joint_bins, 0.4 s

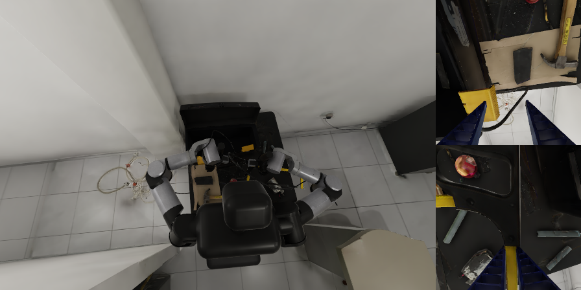R joints -39 -69 33 -130 -69 87 -107, 312 -217 211, 14 16 -98, 97 -21 10, 16. L joints -82 49 -64 -107 83 95 107, 342 106 250, 0 4 -100, -100 8 0, 54. Camera 49 56 1369, 35 -1 -94, -9 -100 -2

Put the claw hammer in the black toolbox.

113 136 126 126 130 131 130 0 120 139 105 97 135 123 111 137
